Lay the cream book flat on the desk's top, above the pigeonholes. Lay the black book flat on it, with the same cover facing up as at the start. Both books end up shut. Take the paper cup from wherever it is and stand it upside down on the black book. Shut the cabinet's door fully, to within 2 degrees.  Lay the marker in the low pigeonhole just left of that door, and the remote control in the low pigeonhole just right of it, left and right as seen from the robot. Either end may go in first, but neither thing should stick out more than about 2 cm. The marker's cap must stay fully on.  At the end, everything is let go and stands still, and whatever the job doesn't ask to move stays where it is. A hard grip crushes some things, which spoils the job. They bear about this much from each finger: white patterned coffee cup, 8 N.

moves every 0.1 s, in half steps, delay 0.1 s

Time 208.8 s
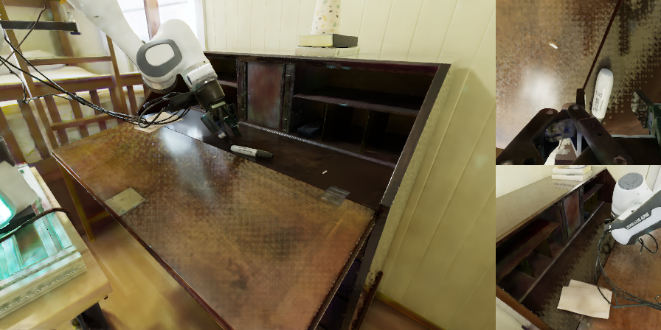C528 R490571419547585474549500587047e367452424

R511518493
R510520491
R510522491
R510524489
R510518491
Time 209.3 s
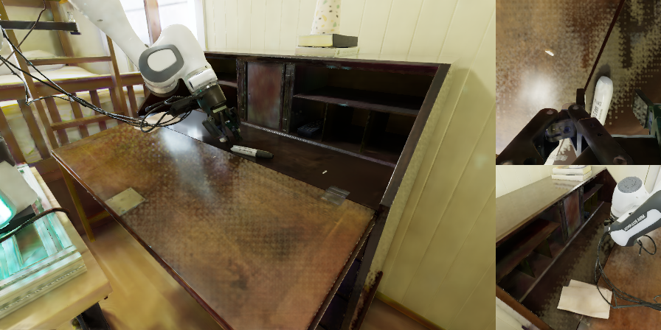C528 R491573419546585475549500587047e369453424

R510514491
R508508492
R508506492
R506506490
R506506490
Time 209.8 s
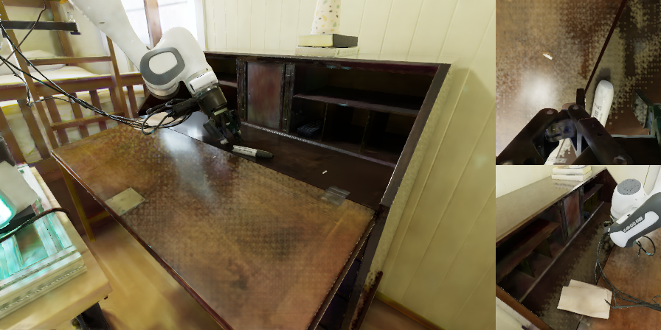C528 R491575419547585474549500587047e370454425

R506506492
R505504495
R503502497
hold
hold
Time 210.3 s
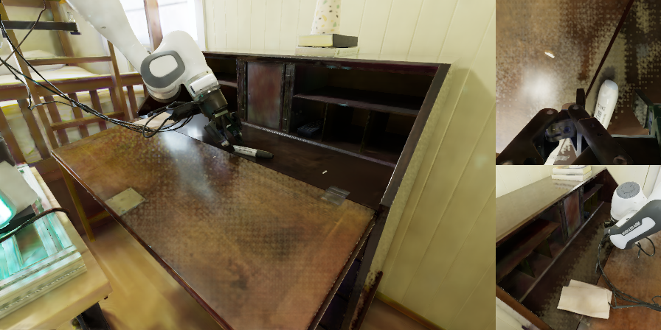C528 R492576417548583472549501587047e370457426

R497496503
R497496503
R496498501
R496498501
R496498501
R496498501
R496498501
R496498501
R496498501
R496498501
R496498499
R498498499
R498498499
R498498499
R497500497
R495500497501500502460
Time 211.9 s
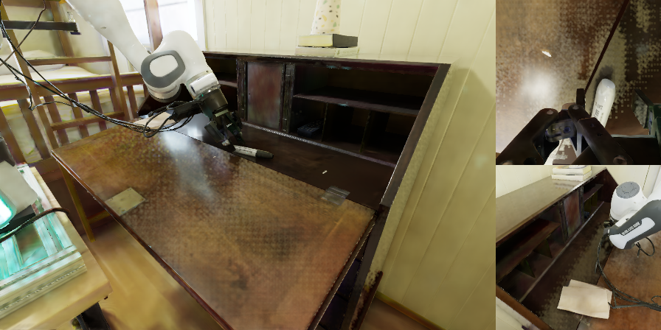C528 R492575418548583473548500587047e369457426

R497500497500500500460
R498500499500500500460
R500500500500500500465
R500500500500500500473
R500500500500500500482
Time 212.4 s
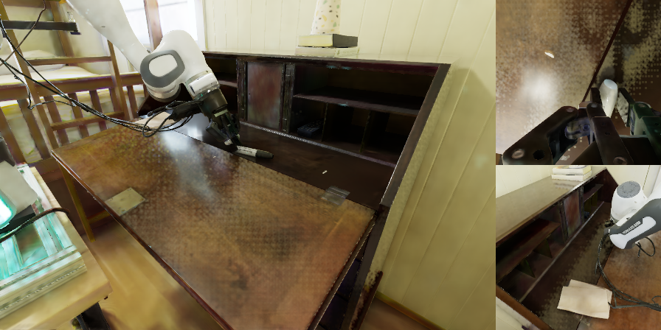C528 R492575418548584473549500587018e369456426

R500500500500500500484
R500500500500500500484
R500500500500500500484
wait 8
R500466500
R501430502
R483424523500484500490
R465436547501470502490
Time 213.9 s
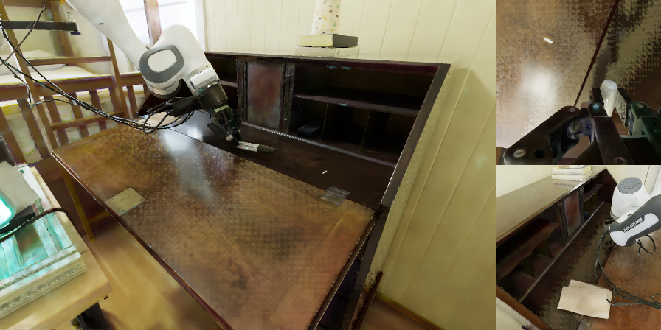C528 R493570418550582473548499587016e367455425

R446466564499456502490
R444484571498450501490
R445494574498446499490
R448500576499444498490
R451500579499442498490
